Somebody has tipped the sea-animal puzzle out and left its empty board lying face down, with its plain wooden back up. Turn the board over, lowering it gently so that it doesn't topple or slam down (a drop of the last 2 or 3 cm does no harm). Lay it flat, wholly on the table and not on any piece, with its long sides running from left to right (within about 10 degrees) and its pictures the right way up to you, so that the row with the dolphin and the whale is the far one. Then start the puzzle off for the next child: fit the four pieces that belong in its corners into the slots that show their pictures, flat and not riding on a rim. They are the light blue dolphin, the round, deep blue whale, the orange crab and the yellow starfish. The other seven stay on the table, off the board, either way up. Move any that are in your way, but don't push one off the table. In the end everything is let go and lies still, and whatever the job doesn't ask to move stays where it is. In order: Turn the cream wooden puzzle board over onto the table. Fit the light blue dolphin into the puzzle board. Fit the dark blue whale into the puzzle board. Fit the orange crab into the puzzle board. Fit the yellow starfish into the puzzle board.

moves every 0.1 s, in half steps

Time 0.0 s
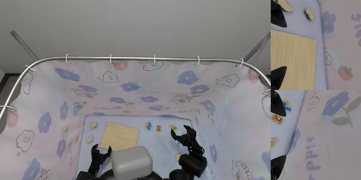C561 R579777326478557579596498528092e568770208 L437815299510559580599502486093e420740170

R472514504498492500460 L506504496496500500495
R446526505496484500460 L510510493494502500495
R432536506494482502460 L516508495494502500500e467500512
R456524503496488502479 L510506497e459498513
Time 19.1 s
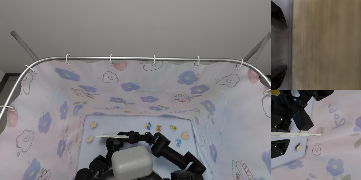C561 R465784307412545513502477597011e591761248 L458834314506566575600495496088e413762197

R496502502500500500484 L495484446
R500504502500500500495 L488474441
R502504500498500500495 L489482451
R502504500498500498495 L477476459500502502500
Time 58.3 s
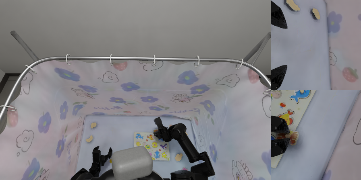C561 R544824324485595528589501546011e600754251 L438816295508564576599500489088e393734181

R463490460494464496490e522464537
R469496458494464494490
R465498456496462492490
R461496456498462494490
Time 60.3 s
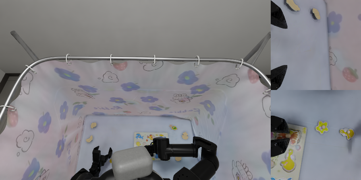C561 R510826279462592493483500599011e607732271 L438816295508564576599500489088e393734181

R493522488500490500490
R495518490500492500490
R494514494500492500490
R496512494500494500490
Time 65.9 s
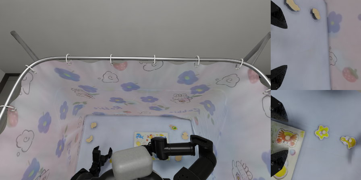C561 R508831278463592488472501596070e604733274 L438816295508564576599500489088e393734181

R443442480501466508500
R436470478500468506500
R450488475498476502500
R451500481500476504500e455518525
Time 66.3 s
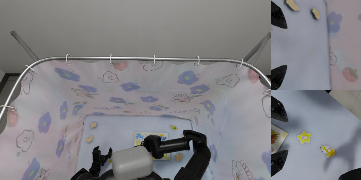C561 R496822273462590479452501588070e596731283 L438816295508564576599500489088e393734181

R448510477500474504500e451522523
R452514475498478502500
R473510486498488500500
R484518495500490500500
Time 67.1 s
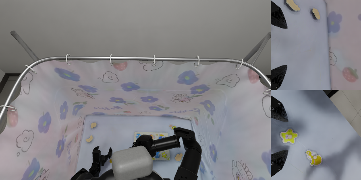C561 R484828268465588469433500575070e584736288 L438816295508564576599500489088e393734181

R494516494500494500500
R496514496
R496512494498496500500
R494512494
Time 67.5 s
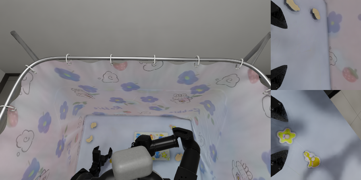C561 R483830267466588467431500573070e582736289 L438816295508564576599500489088e393734181

R496514498500496500500
R496510496
R500506498
hold
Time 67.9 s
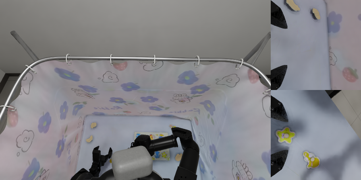C561 R482831267466588467430500571070e581737289 L438816295508564576599500489088e393734181

hold
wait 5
R502510504500498500460
R506518506500498500460
R506514506500500498460
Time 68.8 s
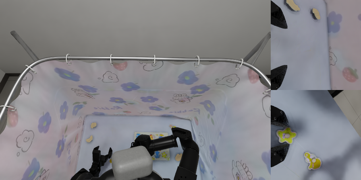C561 R482833267466588467429500571042e580737289 L438816295508564576599500489088e393734181

R502506502500502498460
R500500500500500500470
R498498498500500500484
R500498500500500500490
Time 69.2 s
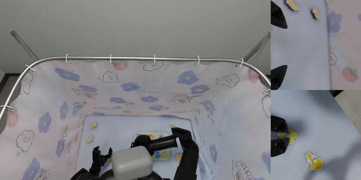C561 R483834268467588467430501571012e580737289 L438816295508564576599500489088e393734181

R498498500500500502490
R514472501500488500490
R532446504500476500490
R547448515502470502490
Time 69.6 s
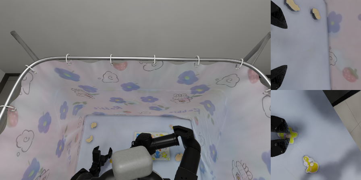C561 R487827267471588462421501562012e583732291 L438816295508564576599500489088e393734181

R561466516502466500490
R571482516502466498490
R573492521504468500490e536474492
R551500517502482498490e525490488
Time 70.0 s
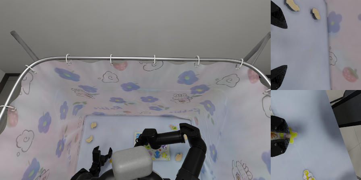C561 R500823269481588457409500541012e589725291 L438816295508564576599500489088e393734181

R549502513500484498490
R559498510500474502490
R555504519502482498490
R557504516502482498490
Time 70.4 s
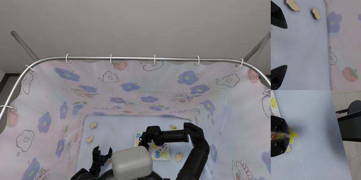C561 R511823270487588454404500527012e593722290 L438816295508564576599500489088e393734181

R567500512502476500490
R567502518502480498490
R563502516502480498490e521496487
R569502516502480500490e525498482
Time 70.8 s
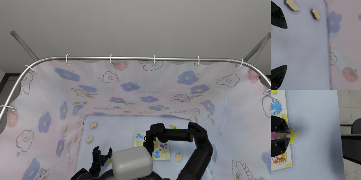C561 R524823272496588453400500509012e597720288 L438816295508564576599500489088e393734181

R569502514500482500490
R571502516500482498490
R573502515502482498490
R573502515502484500490
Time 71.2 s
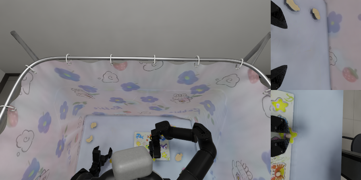C561 R539823274502588453400500495012e601718285 L438816295508564576599500489088e393734181

R571504516500486500490
R571508518502486498490
R567508514502488498490e517504481
R541504507e513508485
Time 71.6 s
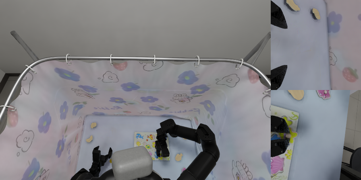C561 R552824276508588454401500485012e604717283 L438816295508564576599500489088e393734181

R526516506500498500490
R526522506500494500490
R528524504
R520520503500498500490
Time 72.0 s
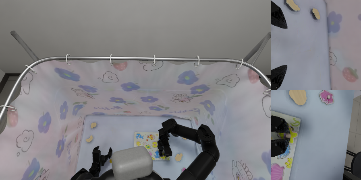C561 R557828278509588454402500482012e604718282 L438816295508564576599500489088e393734181

R518516501
R514514501500498500490
R512510501
R510508501
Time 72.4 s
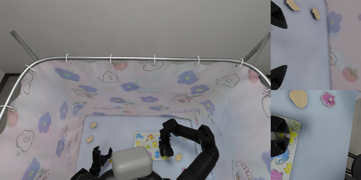C561 R560830278509588454402500481012e604719282 L438816295508564576599500489088e393734181

R508508501500498500490
R504508500
R500510500
R500508500
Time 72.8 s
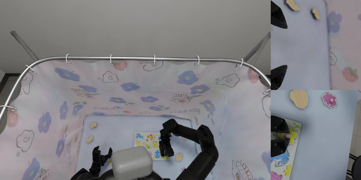C561 R561832278510588454402500480012e603720282 L438816295508564576599500489088e393734181

R500506500
hold
hold
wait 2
R500502506500504500490
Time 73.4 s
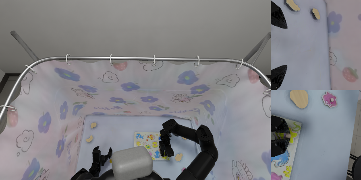C561 R561832278510588454402500480012e603720282 L438816295508564576599500489088e393734181

R501506510500506500490
R500504506
R500502504
R500500504
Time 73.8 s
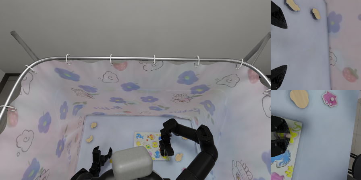C561 R561832278508588453402500482012e603721282 L438816295508564576599500489088e393734181

R500500504
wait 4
R500498504
hold
hold
R500500500
R500500500
R500502500
R500502504
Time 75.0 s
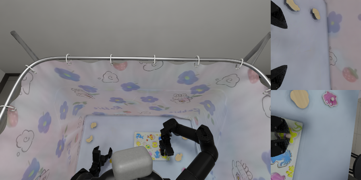C561 R561832279508588454402500483012e603721282 L438816295508564576599500489088e393734181

R501502508
R499502510
R499502512
R499500514
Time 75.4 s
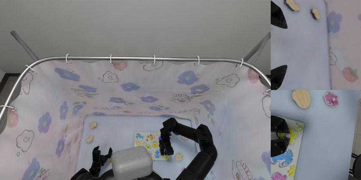C561 R561832280508588454402500482012e602721283 L438816295508564576599500489088e393734181

R499500512
R502504506
R504506500
R504506496
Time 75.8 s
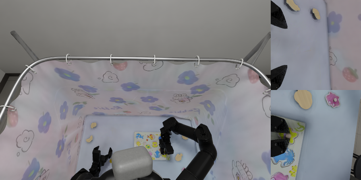C561 R561833281508588454402500483012e602721283 L438816295508564576599500489088e393734181

R503504488
R497506490
R494508496
R494510502
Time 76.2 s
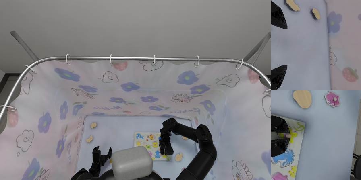C561 R561833281509588454402500482012e602721283 L438816295508564576599500489088e393734181

R494508506
R498504504
R502498500
hold
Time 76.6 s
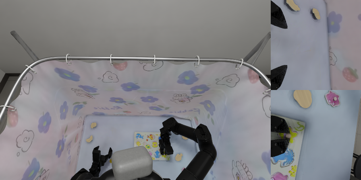C561 R560833281508588454402500483012e601721283 L438816295508564576599500489088e393734181

hold
R502504498
R502506498
R500506498
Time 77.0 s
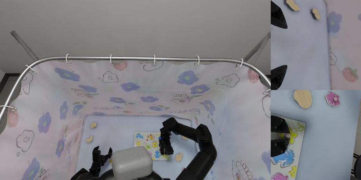C561 R561833281508588454402500483012e602721283 L438816295508564576599500489088e393734181

R500504498
hold
R500502498
hold
R500502498500502498540
R500502498500502498540
R500500496498500500540
R500500496498500500533
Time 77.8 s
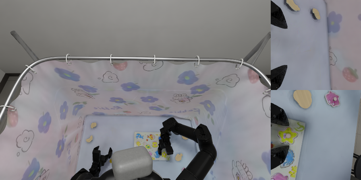C561 R561833281509588454401501483053e601721283 L438816295508564576599500489088e393734181

R500502500500500500521
R502502500500500500512
hold
hold
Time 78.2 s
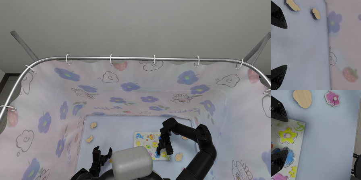C561 R561834281508588454401501483070e602721283 L438816295508564576599500489088e393734181

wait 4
R498478500
R496456500
R486436503
R480428503
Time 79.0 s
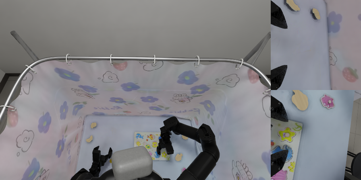C561 R560824280509588453401501483070e604717282 L438816295508564576599500489088e393734181

R476432504
R474440504
R484466501
R494488500e506502494
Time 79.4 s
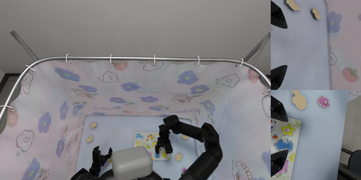C561 R556815281509588454402501483070e606712282 L438816295508564576599500489088e393734181

Re506506494
R496498498
hold
hold
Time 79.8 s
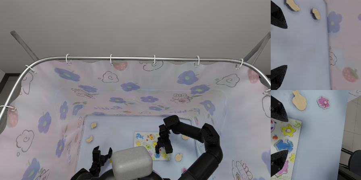C561 R556815281509588454401501483070e606713281 L438816295508564576599500489088e393734181

hold
hold
hold
hold
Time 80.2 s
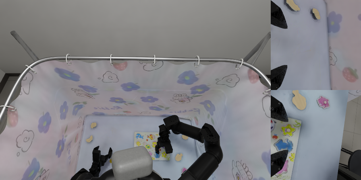C561 R556815281509588454401501483070e606713281 L438816295508564576599500489088e393734181

hold
hold
hold
hold
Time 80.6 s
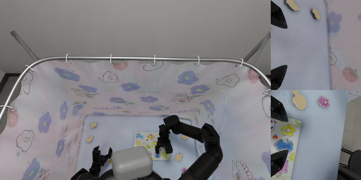C561 R556815281509588454401501483070e606713281 L438816295508564576599500489088e393734181

hold
hold
hold
hold
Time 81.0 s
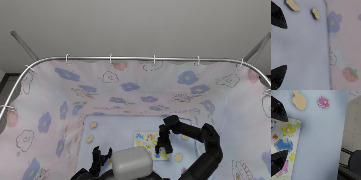C561 R556815281509588454401501483070e606713281 L438816295508564576599500489088e393734181

done
